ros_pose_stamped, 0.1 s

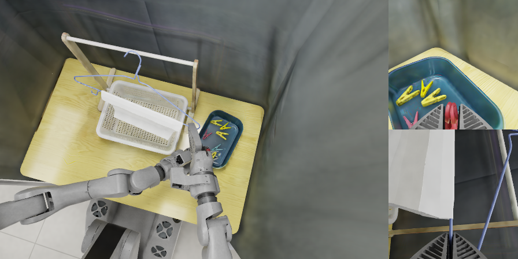R 497 -224 367, 84 44 -32, 38 -5 92, 3. L 471 -296 127, 59 -57 -57, -69 -72 1, 16. Camera 299 -293 1247, 21 6 -97, 29 -96 0
right_pose: {position: {x: 0.4969, y: -0.2244, z: 0.3669}, orientation: {x: 0.497, y: 0.644, z: 0.528, w: 0.243}}
right_gripper: {position: 0.0033}
left_pose: {position: {x: 0.4705, y: -0.2964, z: 0.1274}, orientation: {x: 0.823, y: -0.329, z: 0.429, w: 0.176}}
left_gripper: {position: 0.0164}

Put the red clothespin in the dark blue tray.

right_pose: {position: {x: 0.4971, y: -0.2246, z: 0.3671}, orientation: {x: 0.498, y: 0.644, z: 0.528, w: 0.243}}
right_gripper: {position: 0.0000}
left_pose: {position: {x: 0.4731, y: -0.3020, z: 0.0988}, orientation: {x: 0.822, y: -0.330, z: 0.429, w: 0.176}}
left_gripper: {position: 0.0018}
